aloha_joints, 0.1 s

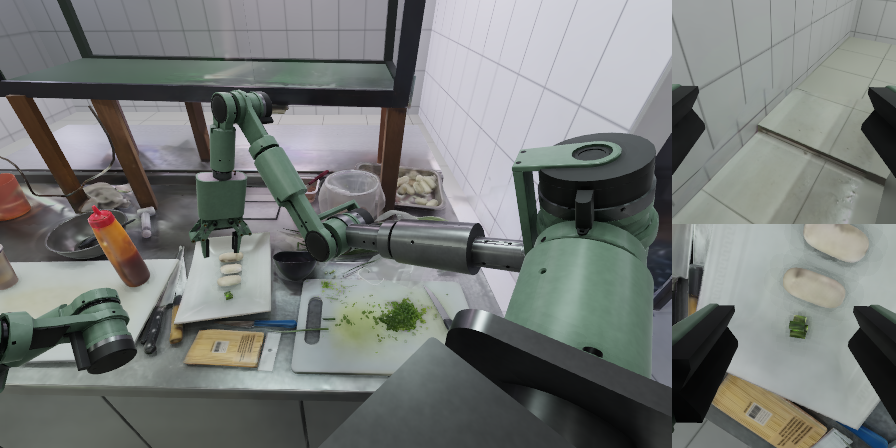R joints 161 -90 -69 -61 3 124 20, 696 -206 126, 7 21 -97, -21 -95 -22, 56. L joints -7 93 34 -70 -88 122 -160, 605 341 176, 18 95 -25, 98 -19 0, 74. Torso joints 643. Base. Head -41 37. Camera 87 -37 631, 60 -53 -60, -66 -75 -1
[-0.129, 1.631, 0.586, -1.230, -1.531, 2.135, -2.795, 0.98, 2.816, -1.570, -1.204, -1.059, 0.051, 2.161, 0.356, 0.74, 0.643, 0.000, 0.000, 0.000, -0.715, 0.652]

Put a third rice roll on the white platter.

done
